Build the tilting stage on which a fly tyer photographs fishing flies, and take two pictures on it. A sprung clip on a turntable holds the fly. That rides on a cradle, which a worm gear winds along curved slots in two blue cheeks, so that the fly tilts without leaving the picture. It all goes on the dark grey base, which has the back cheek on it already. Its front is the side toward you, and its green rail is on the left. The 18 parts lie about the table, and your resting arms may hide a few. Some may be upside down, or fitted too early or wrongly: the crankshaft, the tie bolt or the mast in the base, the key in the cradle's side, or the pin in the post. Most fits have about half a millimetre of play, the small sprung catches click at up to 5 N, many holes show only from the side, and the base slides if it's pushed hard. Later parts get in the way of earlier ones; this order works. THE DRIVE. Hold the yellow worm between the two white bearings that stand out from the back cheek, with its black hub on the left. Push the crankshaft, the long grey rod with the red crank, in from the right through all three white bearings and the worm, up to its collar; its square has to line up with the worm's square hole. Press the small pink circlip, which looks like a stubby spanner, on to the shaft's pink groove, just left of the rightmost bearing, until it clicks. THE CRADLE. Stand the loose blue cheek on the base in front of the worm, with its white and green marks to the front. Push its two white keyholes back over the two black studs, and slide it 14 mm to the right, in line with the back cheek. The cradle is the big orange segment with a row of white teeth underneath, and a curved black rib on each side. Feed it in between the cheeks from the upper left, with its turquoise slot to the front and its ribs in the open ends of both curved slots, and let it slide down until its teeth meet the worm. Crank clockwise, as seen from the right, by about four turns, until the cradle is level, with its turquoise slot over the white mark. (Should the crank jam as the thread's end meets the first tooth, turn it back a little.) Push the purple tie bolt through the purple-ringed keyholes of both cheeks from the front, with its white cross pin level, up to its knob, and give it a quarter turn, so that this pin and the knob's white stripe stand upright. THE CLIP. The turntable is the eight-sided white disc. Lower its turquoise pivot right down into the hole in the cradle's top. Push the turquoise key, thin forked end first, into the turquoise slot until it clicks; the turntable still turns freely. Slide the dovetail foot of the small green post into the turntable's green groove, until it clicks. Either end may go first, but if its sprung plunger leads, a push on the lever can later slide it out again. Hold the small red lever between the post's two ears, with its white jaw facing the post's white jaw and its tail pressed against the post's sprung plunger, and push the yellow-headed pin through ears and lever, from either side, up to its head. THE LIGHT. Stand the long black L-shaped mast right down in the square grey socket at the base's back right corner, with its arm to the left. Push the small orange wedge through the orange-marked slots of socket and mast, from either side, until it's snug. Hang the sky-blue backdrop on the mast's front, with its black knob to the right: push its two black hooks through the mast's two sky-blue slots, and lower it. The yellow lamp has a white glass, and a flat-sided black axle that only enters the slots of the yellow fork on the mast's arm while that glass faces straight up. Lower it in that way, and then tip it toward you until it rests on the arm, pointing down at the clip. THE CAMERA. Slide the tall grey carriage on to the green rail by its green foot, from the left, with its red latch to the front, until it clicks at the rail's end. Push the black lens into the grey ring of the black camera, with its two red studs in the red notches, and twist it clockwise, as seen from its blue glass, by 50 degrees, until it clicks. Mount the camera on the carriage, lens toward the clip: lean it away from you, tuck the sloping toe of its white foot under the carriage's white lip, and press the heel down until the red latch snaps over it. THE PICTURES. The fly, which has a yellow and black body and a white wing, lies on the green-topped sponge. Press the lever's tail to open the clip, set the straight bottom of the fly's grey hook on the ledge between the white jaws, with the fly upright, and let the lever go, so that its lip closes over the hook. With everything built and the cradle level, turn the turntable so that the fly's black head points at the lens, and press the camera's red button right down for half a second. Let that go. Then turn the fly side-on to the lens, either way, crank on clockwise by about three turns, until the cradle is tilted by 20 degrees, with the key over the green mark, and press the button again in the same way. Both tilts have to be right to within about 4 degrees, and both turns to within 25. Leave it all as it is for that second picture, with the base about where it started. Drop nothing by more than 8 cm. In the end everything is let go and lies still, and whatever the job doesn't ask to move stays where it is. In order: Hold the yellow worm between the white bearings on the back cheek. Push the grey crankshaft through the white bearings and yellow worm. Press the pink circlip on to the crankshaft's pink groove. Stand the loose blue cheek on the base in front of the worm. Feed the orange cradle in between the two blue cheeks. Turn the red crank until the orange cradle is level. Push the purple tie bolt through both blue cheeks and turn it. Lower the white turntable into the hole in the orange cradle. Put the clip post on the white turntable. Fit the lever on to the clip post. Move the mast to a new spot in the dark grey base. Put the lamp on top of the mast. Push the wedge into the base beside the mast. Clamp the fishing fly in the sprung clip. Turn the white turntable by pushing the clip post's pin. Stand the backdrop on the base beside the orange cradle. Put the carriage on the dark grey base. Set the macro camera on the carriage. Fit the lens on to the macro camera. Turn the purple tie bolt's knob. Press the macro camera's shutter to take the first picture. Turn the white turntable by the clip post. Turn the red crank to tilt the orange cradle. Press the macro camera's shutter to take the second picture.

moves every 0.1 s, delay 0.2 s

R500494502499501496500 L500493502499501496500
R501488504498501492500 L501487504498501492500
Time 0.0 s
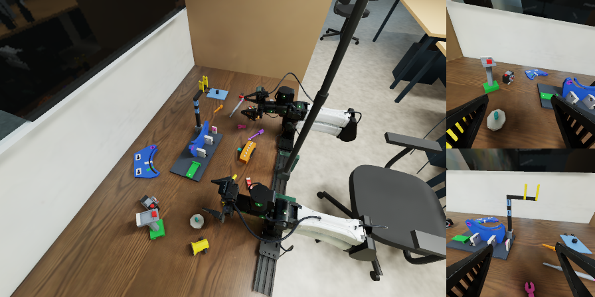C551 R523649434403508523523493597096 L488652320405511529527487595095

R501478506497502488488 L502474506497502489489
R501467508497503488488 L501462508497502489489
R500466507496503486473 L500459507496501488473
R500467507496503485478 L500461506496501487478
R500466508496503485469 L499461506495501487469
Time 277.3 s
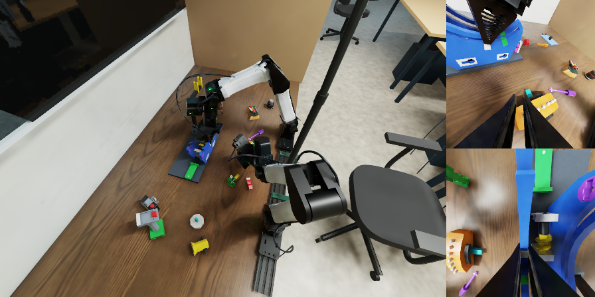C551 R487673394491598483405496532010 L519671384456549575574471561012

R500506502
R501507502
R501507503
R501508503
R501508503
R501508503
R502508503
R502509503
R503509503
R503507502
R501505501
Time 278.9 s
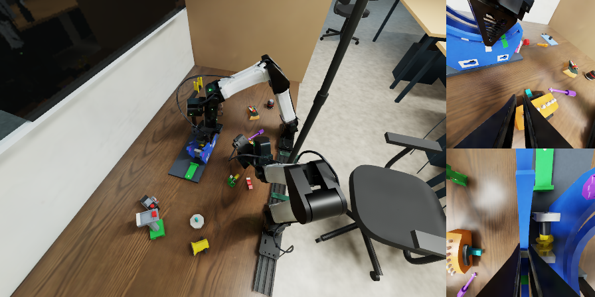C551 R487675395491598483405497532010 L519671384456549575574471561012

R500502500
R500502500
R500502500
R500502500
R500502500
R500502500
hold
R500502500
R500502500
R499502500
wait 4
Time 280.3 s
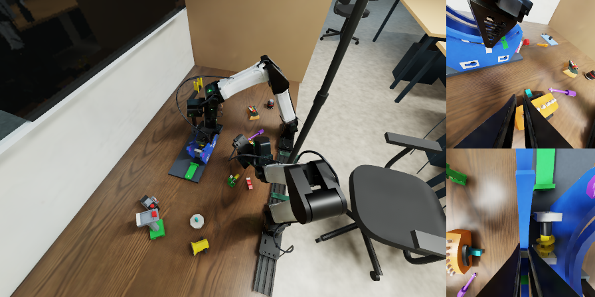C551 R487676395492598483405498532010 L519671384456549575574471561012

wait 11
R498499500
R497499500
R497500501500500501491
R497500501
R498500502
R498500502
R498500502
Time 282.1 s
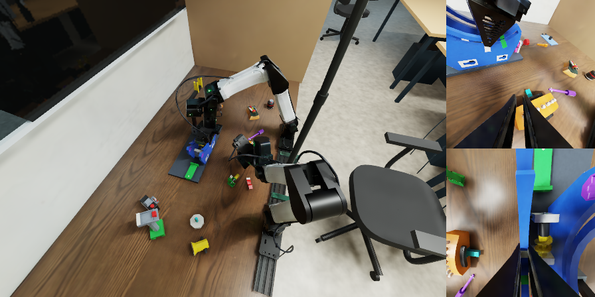C551 R486676395491598483405496532010 L519671384456549575574471561012

R497500502
R497500502
R496500502500500501491
R495500503
R495500503
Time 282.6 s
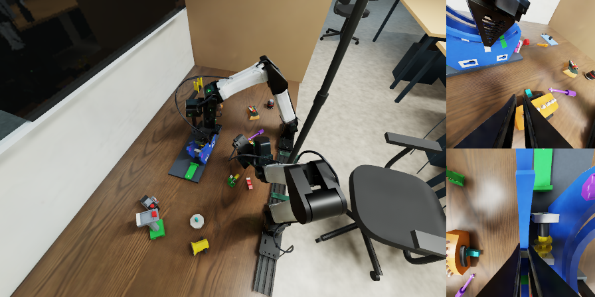C551 R486676395491598483405497532010 L519671384456549575574471561012

R495500503
R495500503
R495500503
R495499503
R495500503
R495500502
R496500502
R496500502
R496500502
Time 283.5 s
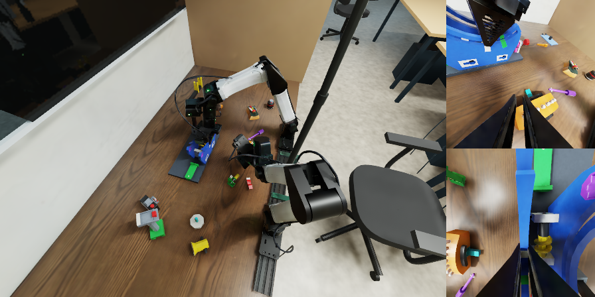C551 R486676395492598482405498532010 L519671384456549575574471561012

R496500502
R497500502
R497500501
R497500501
R497500501
R497500501
R498500501
R498500501
R498500501
R498500501
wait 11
R499500501
hold
R499500502
R499500502
R499500502
R499500502
R499500502
R499500502
R499500503
R499500503
R500500503
R500500503
R500500503
R499500503
R500500502
R500500503
R500500503
R500500502
R500501503
R500500503
R500500502
R500500502
R500501503
R500501502
R500500502
R500500502
R500501502501500502491
R501501502
R502501502501499502491
R504501502501498502491
R506501501
R506501501501500500491
R506501501
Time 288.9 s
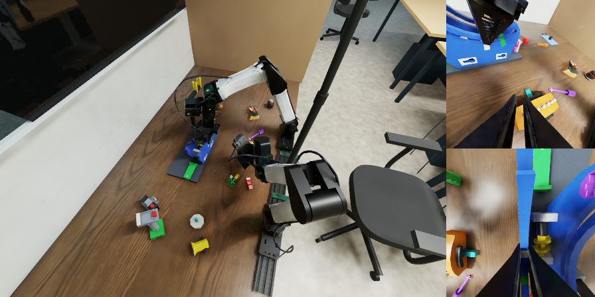C551 R485676395490598482405496531010 L519671384456549575574471561012

R505501502500501499491
R505501502500502498491
R505501501500503497491
R505501502500502498491
R504501502501501499491
R504501502
R505501502501500500491
R505500501501499501491
R505501502501498501491
R505501502
R504501502501499500491
R504501502
R503501502501501499491
R503501502
R511501499500501496491
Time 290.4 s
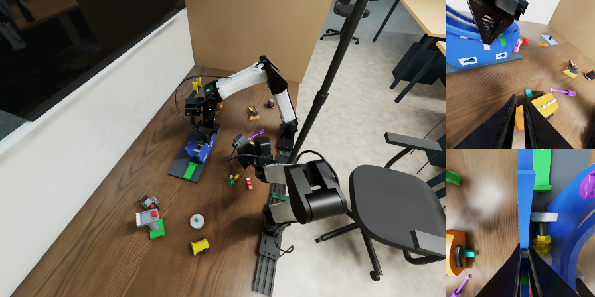C551 R482676396486598483405492531010 L519671384456549575574471561012

R511501498500500496491
R511501498500500496491
R510501499500500496491
R510501498500500497491
R508500498
R507500498
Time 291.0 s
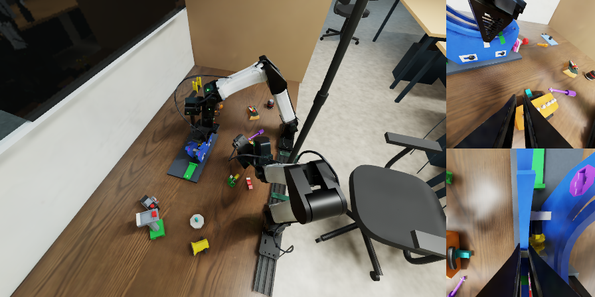C551 R483676397486598484406492532010 L519671384456549575574471561012

R507500498
R507500498
R506500498
R506500499
R505500499
R505501499
R504501500
R504501500
R503501500
R502501500
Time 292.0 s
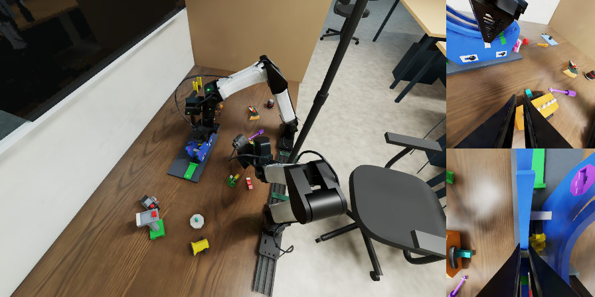C551 R483676397486598484406492532010 L519671384456549575574471561012

R502501499
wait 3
R500500500
hold
R497500500499500499491
R495500500
R494500500
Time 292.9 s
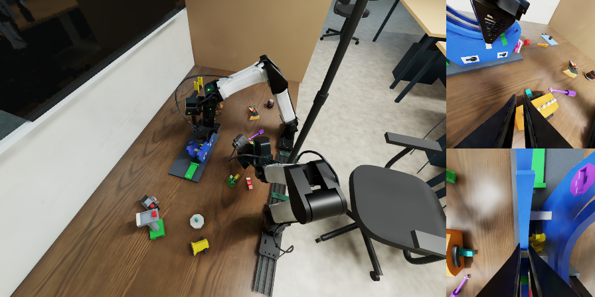C551 R484676397488598484406494532010 L519671384456549575574471561012

R493500500
R492500500
R493500501
R493500502
R493500503
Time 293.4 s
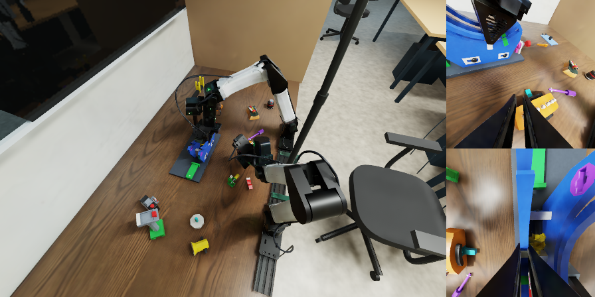C551 R485676397489598484406495532010 L519671384456549575574471561012

R494500504
R494500504
R494501505
R495501506
R495501507
R495501507
R495500507
R495500508
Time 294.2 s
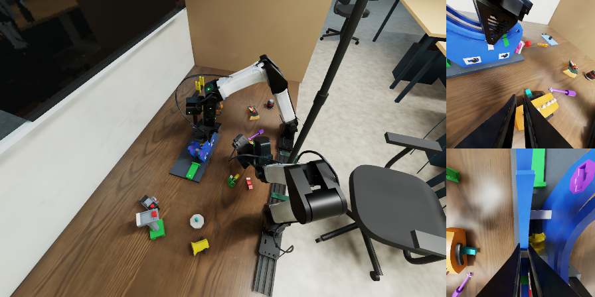C551 R485676398490598483406496533010 L519671384456549575574471561012

R495500507
R496500507
R496500507
R496500507
R496500507
R496500506
R496501505
R495501505
R496500505
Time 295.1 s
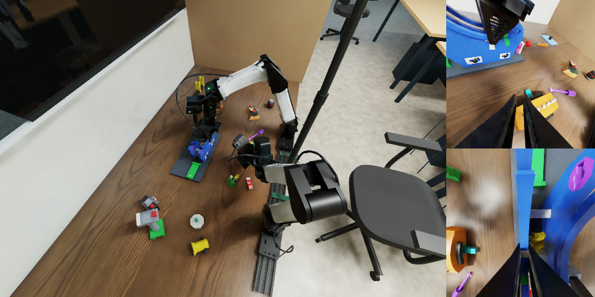C551 R486676398490598482405496532010 L519671384456549575574471561012

R496501504
R496501504
R496500503
R496500503
R496500503
R497500503
R497500502
R498501502
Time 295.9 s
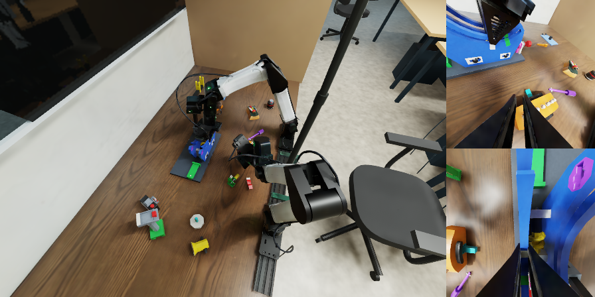C551 R486676398490598481405496532010 L519671384456549575574471561012

R498500502
R498501502
R498500502
R498500502
R498500501
R498500501
R498500501
R498500501
R498500501
R498500501
R499500501501501500514
R499500501500501500509
R499500499500500500506
R501499488496498500500
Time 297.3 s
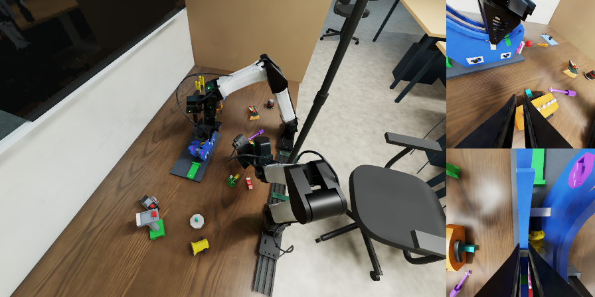C551 R485676402490598485406495533020 L519671384456549575574471561012

R501499488496498500500
R501499488496498500500
R501499489497498500500
R501499491497499500500
R501499491497499500500
R502499492497499500500
R502499492497498500500
R502500493497499500500
R503500496
R503500499
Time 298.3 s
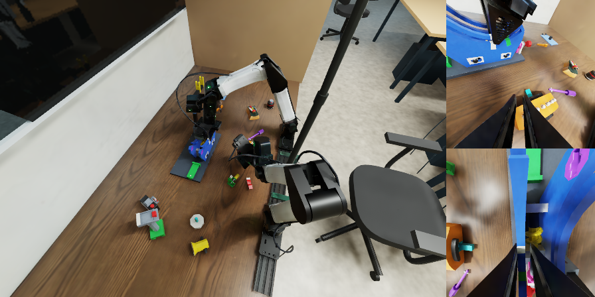C551 R485676400489598482405495532019 L519671384456549575574471561012

R504501501
R503501502
R503501502
R503500502
R502500501
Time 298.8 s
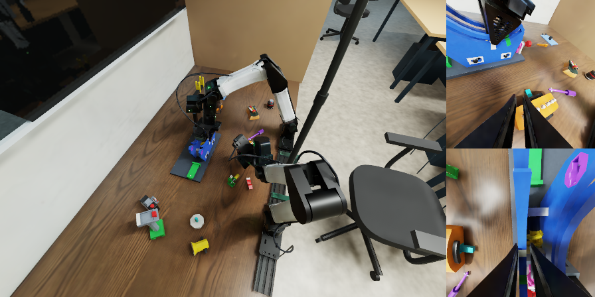C551 R485676400489598481405496532019 L519671384456549575574471561012

hold
R500498501
R500498501
R500498501
R500498501
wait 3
R500498501500500500495
R500499501500500500495
R499499500500500501495
R499499500500500501495
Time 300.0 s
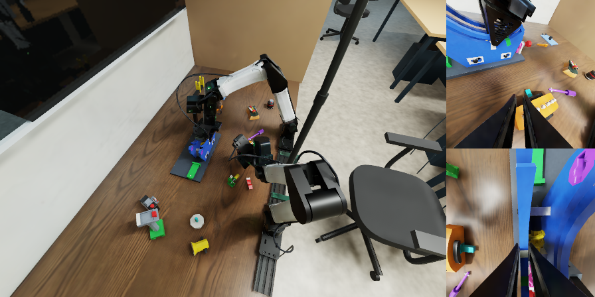C551 R486676400490598481405496532015 L519671384456549575574471561012

R501499500500500500495
hold
R500500500
hold
hold
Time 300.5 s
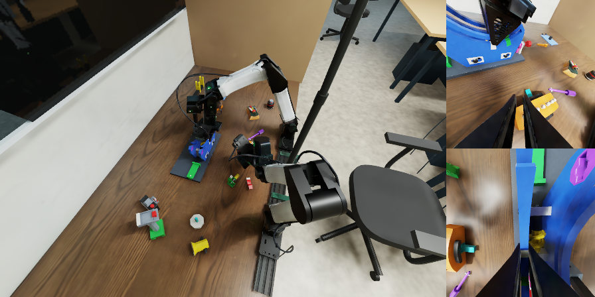C551 R486676400490598481405497532010 L519671384456549575574471561012

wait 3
R500500501
R501500502
R501500503
R501500503
R501500504
R501500504
R502500504
R502500504
R502500505
R502500505
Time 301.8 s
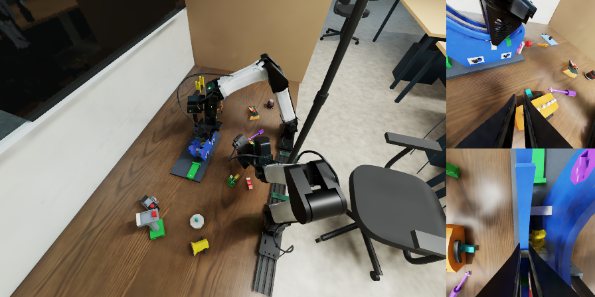C551 R486676400490598482405496532010 L519671384456549575574471561012

R502500505
R502500505
R501500505
R501500505
R500500504
R500500502
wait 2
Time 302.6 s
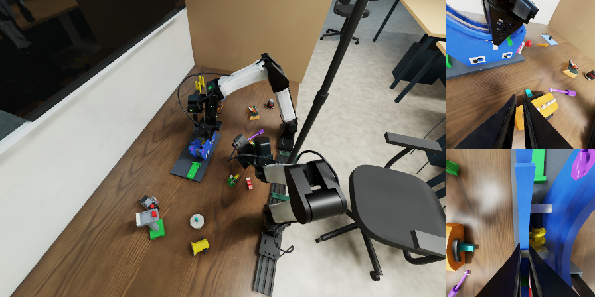C551 R487676401489598482405496532010 L519671384456549575574471561012

hold
R500500501
R500500502
R500500502
R500500503
R501500503
R501500504
R501500503
R501500503
R501500503
R501500503
R501500503
R500500503
R500500503
R500500503
R500500503
R500500502
R500500502
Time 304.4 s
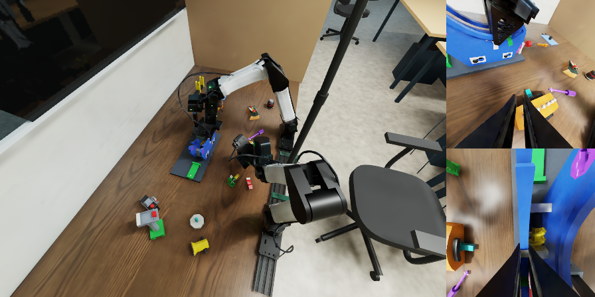C551 R487676401489597480405496531010 L519671384456549575574471561012

R500499501500500500512
R500499501500500500512
R499500499500500500507
R500502492
R500502491
R500502493
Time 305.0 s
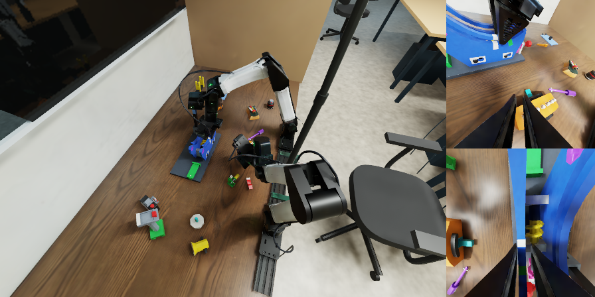C551 R487676404489598482406495533021 L519671384456549575574471561012

R500496495
R500490497
R500480499
R496470501498500503500
R495467503498500504500
R495465504498500505500
